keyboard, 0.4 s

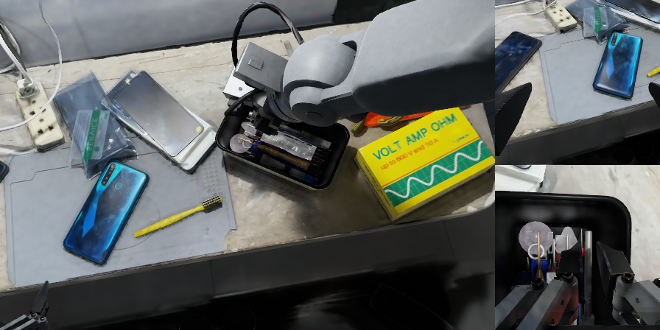R 15 905 416, -25 93 29, 40 -18 90, 15. L -311 808 132, 6 58 81, 100 1 -9, 98. Camera 956, 0 94 34, 100 0 0

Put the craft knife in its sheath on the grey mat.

R> d2 f20 w4 x15
